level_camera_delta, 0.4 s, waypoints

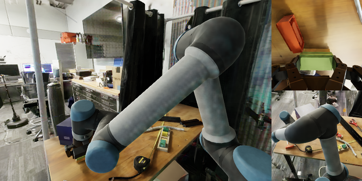R -249 415 483, -25 90 35, -82 0 -57, 60. Camera 461, 0 24 97, 100 1 0

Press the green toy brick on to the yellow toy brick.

R493503511500501500460
